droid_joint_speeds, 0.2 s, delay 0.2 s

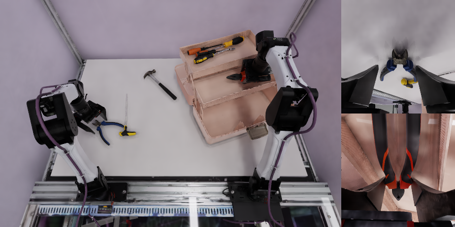R joints -3 123 119 -69 7 84, 485 -315 160, 30 -13 -95, -95 -5 -29, 55. L joints 19 111 73 -53 2 -42, 303 382 28, -3 -1 -100, 86 -50 -2, 82. Camera -126 11 858, 51 2 -86, 1 -100 -2

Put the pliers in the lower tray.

[0.01, 0.04, -0.01, 0.00, 0.02, 0.00, 0.84, -0.01, 0.03, -0.02, 0.05, 0.00, -0.01, 0.11]
